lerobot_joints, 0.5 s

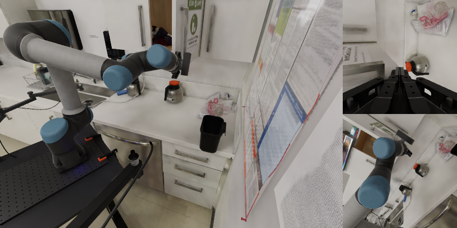R joints -236 -87 98 -115 -26 15, 591 -240 496, 80 42 -43, -38 -20 -91, 1. Camera 15 -805 770, 55 60 -57, 74 -67 0
{"j1.pos": -235.9, "j2.pos": -86.8, "j3.pos": 98.3, "j4.pos": -115.2, "j5.pos": -26.1, "j6.pos": 15.4, "grip.pos": 1}

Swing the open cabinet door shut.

{"j1.pos": -234.5, "j2.pos": -91.6, "j3.pos": 104.6, "j4.pos": -122.4, "j5.pos": -26.4, "j6.pos": 21.5, "grip.pos": 0}
